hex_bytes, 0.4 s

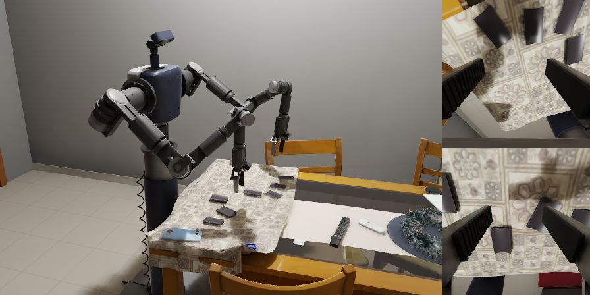R 77 762 1577, 1 100 1, -36 1 -93, 64. L 281 720 1885, -12 99 -6, -58 -12 -81, 75. Camera 869, 0 34 94, 100 0 0

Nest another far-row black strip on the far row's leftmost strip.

800800800800800800203A859D1CAF94A8E5620000
